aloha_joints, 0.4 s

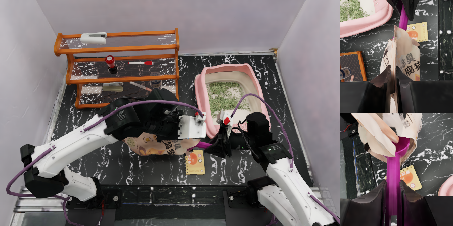R joints 16 42 27 -23 -57 -15, 152 -122 155, 19 92 -35, 92 -29 -26, 21. L joints -64 83 96 -60 7 34, 151 -12 286, 19 -66 -73, -95 7 -31, 6. Camera -166 10 934, 51 1 -86, 0 -100 -1
[-1.119, 1.442, 1.667, -1.051, 0.121, 0.597, 0.07, 0.274, 0.739, 0.477, -0.396, -0.994, -0.262, 0.24]

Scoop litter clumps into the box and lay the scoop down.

[-1.119, 1.442, 1.667, -1.051, 0.120, 0.596, 0.00, 0.149, 0.584, 0.454, -0.557, -1.119, -0.400, 0.00]
